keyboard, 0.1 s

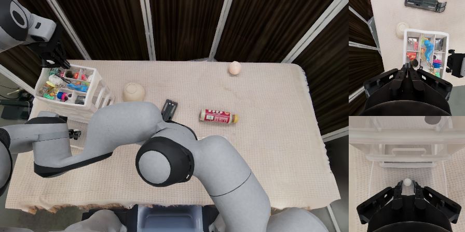R -449 805 237, 7 94 35, 98 0 -19, 29. L -414 588 440, 13 99 1, -17 3 -98, 1. Camera 843, 0 93 37, 100 0 0

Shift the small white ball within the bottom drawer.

R> r1 z9 L> x1
